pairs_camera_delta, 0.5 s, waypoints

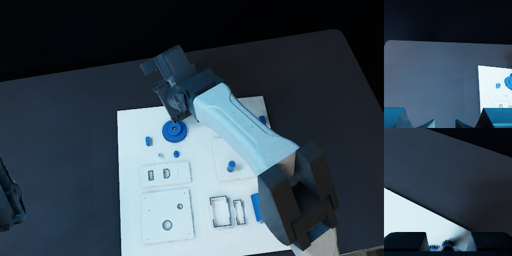R -34 -33 828, -28 -3 96, 84 -49 23, 12. L -288 104 522, -19 -41 89, 97 -21 11, 31. Camera 769, 0 -42 -91

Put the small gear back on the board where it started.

R: position x=+1 y=-9 z=-19 rotation rx=+0.0 ry=+0.1 rz=+0.0 grip=-12 | L: position x=+0 y=+0 z=+0 grip=-1
